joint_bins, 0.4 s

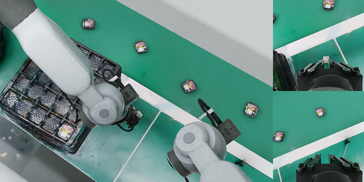R joints 21 21 -90 117 134 2 57, 407 -316 110, 34 -13 -93, -37 -93 0, 22. L joints 163 86 -80 -92 -137 -1 -52, 380 -83 28, 33 -13 -93, -36 -93 0, 15. Camera 165 -222 973, 28 18 -94, 55 -84 0

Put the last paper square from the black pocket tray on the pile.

128 128 128 128 128 128 128 66 130 129 129 132 129 129 130 38
